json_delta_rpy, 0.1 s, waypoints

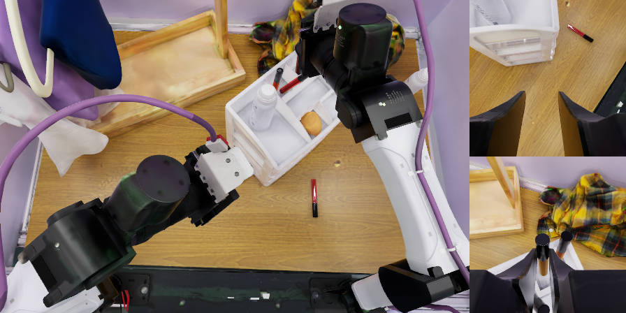R 506 -134 307, 85 27 -44, 31 -95 2, 13. L 228 15 311, 45 -67 -58, -83 -56 0, 39. Camera 146 -4 826, 24 0 -97, 2 -100 1

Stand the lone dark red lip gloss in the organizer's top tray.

{"right": {"position": {"x": -3.7, "y": -1.5, "z": -17.4}, "rotation": {"roll": 0.1, "pitch": -3.0, "yaw": -0.9}, "grip": 0.00}, "left": {"position": {"x": 0.0, "y": -0.4, "z": 0.6}, "rotation": {"roll": 0.4, "pitch": 0.3, "yaw": -0.4}, "grip": 0.44}}
